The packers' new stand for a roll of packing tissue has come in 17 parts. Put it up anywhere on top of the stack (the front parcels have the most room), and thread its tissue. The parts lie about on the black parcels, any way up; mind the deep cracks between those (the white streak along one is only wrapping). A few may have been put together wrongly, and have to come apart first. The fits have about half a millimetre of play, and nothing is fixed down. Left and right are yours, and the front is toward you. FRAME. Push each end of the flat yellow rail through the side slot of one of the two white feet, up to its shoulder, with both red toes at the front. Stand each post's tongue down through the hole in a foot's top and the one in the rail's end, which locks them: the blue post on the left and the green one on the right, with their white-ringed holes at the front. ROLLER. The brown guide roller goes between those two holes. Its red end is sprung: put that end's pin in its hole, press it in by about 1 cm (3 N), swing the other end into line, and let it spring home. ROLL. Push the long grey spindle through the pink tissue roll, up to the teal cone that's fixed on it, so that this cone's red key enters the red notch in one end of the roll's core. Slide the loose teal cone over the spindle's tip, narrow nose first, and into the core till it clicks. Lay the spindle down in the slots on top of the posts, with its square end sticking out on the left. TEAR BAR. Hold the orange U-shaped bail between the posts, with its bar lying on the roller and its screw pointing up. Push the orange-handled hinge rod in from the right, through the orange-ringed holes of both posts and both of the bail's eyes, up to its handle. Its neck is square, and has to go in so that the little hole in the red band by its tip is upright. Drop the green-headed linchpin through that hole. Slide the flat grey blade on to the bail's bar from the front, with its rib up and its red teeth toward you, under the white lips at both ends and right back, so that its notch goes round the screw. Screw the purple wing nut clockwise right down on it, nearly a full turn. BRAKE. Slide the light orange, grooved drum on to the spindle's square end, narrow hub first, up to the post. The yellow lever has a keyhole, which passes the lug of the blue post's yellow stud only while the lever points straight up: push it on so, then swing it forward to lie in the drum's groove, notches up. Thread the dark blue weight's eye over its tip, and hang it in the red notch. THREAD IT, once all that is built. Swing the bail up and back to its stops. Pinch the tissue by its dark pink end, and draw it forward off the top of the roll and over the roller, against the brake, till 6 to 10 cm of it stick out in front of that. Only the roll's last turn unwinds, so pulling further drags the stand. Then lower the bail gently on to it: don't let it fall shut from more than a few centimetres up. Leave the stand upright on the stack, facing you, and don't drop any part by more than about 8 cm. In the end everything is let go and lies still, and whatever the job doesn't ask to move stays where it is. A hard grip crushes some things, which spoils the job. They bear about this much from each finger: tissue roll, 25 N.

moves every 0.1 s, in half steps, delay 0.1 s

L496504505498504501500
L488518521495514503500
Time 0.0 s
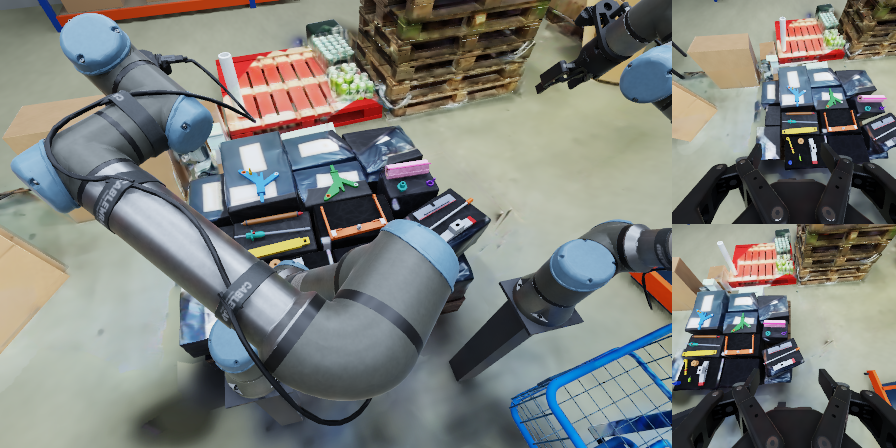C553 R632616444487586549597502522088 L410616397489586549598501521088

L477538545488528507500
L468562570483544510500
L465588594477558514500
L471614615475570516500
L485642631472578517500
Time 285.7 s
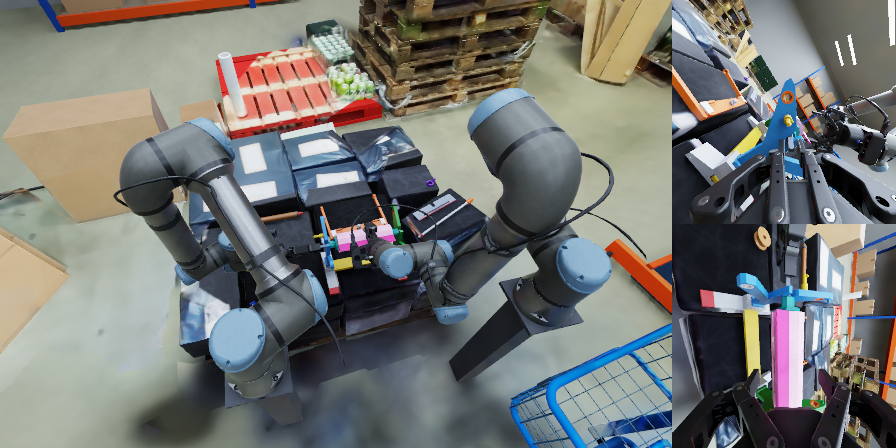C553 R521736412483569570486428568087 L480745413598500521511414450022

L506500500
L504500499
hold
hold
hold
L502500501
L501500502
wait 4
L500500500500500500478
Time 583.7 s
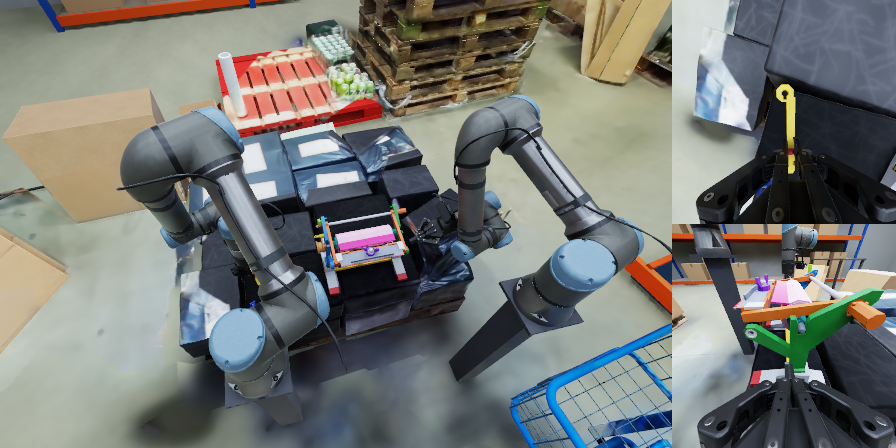C553 R565758426415550482480500598000 L419772399502600502586497551012

hold
hold
L507500498499500496490
L529500487496498486490
L560498473489496474490
L591490459482494460490
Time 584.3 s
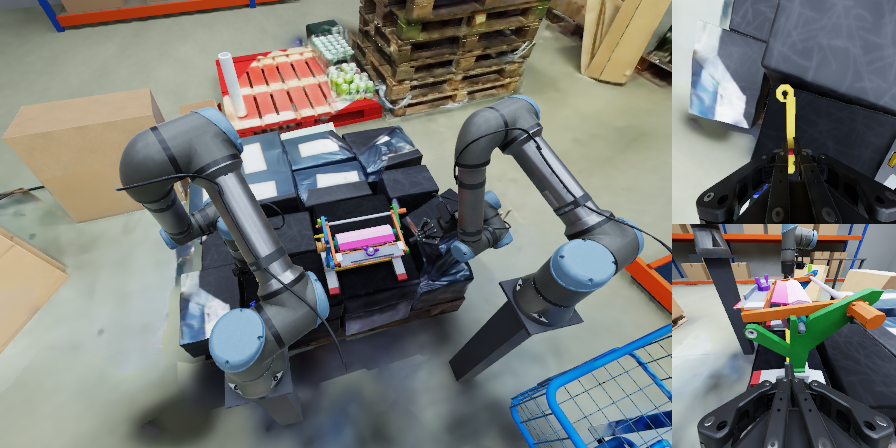C553 R565758426415550482480500598000 L422772398508600500586493551012

L613476453477490448490
L630458454474484437490
L638436460470478431490
L636414474467474426490
L627392493464468423490
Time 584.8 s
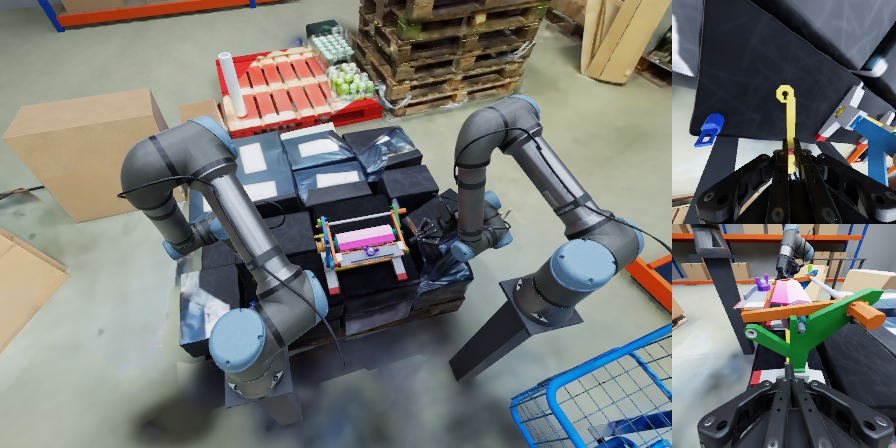C553 R565758426415550482480500598000 L449763388552584485570468564012

L607378518462462423490
L585372543459456426490
L558378566456454429490
L530390584454452435490
L505408597454454441490
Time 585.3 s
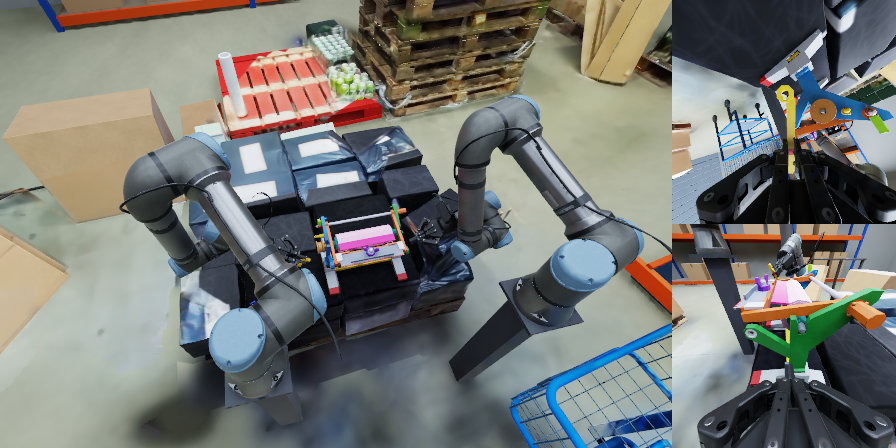C553 R565758426415550482480500598000 L470735396593535491522465591012

L488430601458456451490
L477452595462462460490
L473472582466468467490
L476486564474476476490
L483496539484486485490
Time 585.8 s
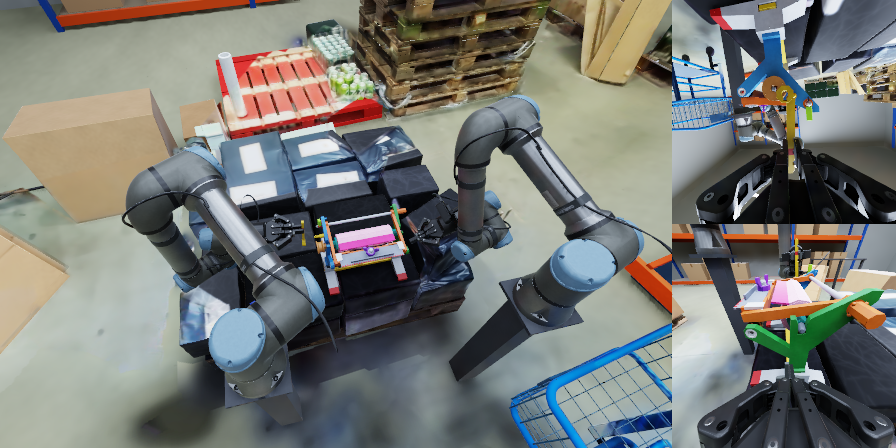C553 R565758426415550482480500598000 L467722417599502516484494598012

L493498517493494494490
hold
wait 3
L506502500
L510502501
L514500502
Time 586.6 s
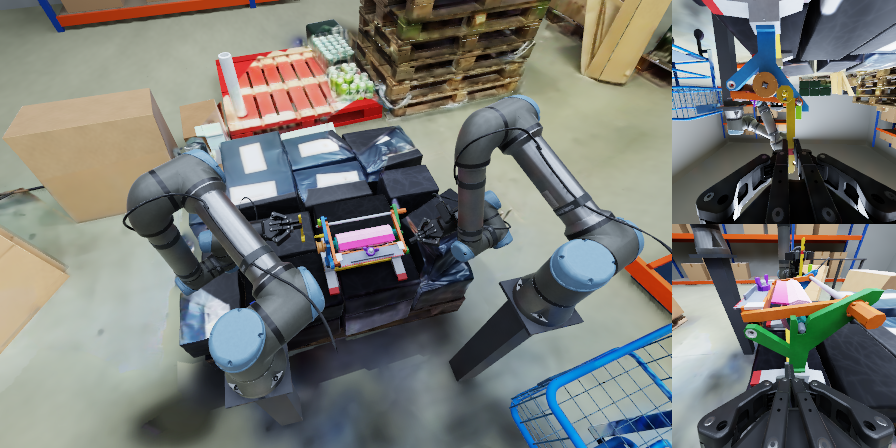C553 R565758426415550482480500598000 L466721421598498521479499598012

L512500501
L512500501
L510500503
L510500503
L508500502
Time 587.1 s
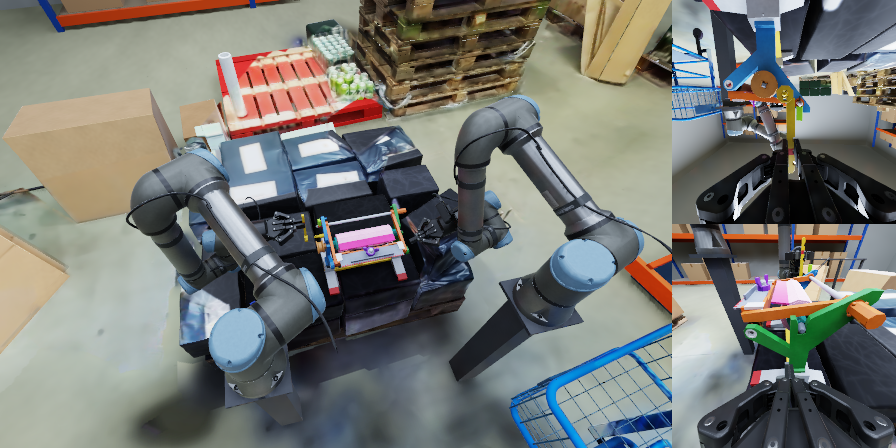C553 R565758426415550482480500598000 L468721421598498521479499598012

L508500500
L508500500
L508500500
L506500502
L506500502
